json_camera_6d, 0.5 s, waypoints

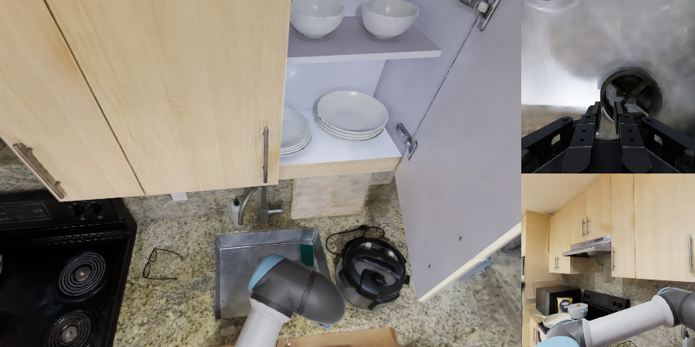R 143 569 1332, 0 66 75, 99 -12 11, 16. Camera 1432, 0 -66 -75
{"arm": {"position": [0.143, 0.569, 1.332], "rotation": [-0.163, -0.740, 0.652, 0.987, -0.123, 0.107], "gripper": 0.016}}

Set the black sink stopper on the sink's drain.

{"arm": {"position": [0.135, 0.585, 1.356], "rotation": [-0.172, -0.739, 0.651, 0.985, -0.129, 0.113], "gripper": 0.022}}
